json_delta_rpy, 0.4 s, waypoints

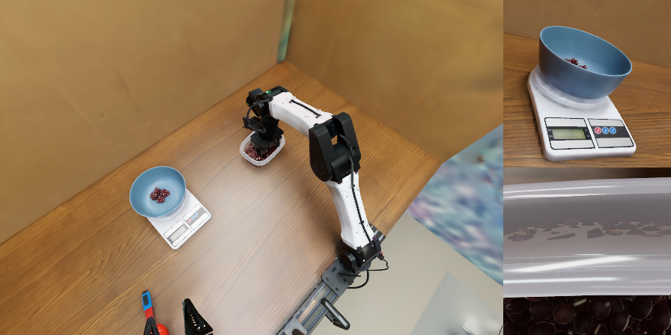R 452 -335 35, 0 5 -100, 3 -100 -5, 43. L 232 177 181, 93 -36 -9, -31 -88 35, 89. Camera 152 25 766, 33 -33 -88, -68 -73 1

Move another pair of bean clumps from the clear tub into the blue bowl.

{"right": {"position": {"x": -4.2, "y": -1.9, "z": -9.6}, "rotation": {"roll": 0.0, "pitch": 1.1, "yaw": -0.2}, "grip": 0.38}, "left": {"position": {"x": 0.0, "y": -0.1, "z": 0.2}, "rotation": {"roll": 0.0, "pitch": -0.1, "yaw": 0.0}}}
